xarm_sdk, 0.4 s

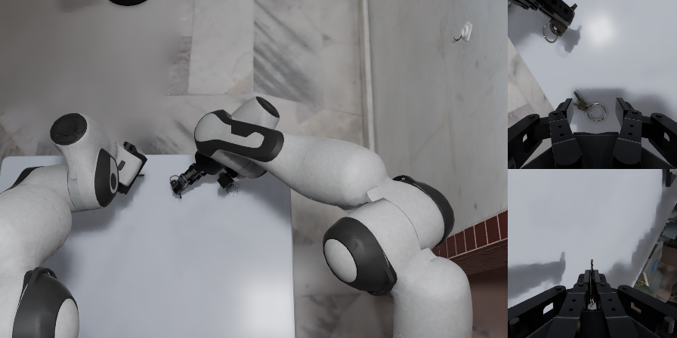R 457 191 75, -40 66 -64, -54 40 74, 3. L 466 318 115, 2 -7 -100, -90 44 -5, 50. Camera 126 -5 1239, 31 1 -95, 3 -100 0
right.set_servo_cartesian([457.2, 191.0, 74.5, 130.8, 11.1, -139.4])
right.set_gripper_position(35)
left.set_servo_cartesian([465.6, 318.0, 114.8, -177.1, -2.9, -116.1])
left.set_gripper_position(503)

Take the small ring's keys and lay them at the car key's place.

right.set_servo_cartesian([494.7, 153.2, 50.6, 144.9, -7.2, -160.9])
right.set_gripper_position(4)
left.set_servo_cartesian([480.2, 344.7, 88.7, -179.4, -1.6, -86.5])
